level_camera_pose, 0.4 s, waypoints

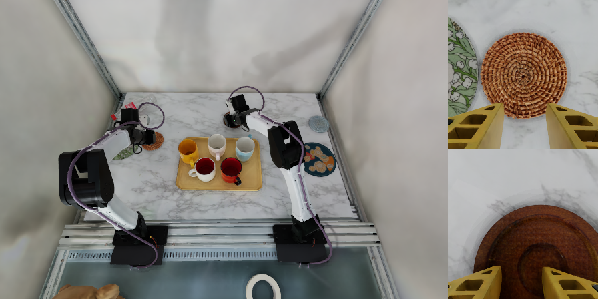R 43 832 664, -26 78 57, 91 0 42, 31. L -347 780 511, -4 86 50, 100 0 8, 30. Camera 852, 1 86 50, 100 -1 0
R511708416474578557591500542031 L413695378496586550600500508030

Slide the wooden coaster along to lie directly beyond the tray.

R514703410479586547591499542030
